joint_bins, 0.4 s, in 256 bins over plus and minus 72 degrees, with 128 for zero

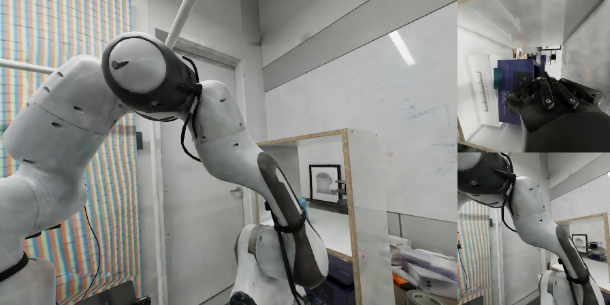R joints -33 37 11 -126 135 120 -78, 651 -111 -99, 93 29 -22, 23 -1 97, 4. Camera 153 -453 247, 56 83 4, 83 -56 -7

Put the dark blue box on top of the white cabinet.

127 125 126 125 122 129 132 1
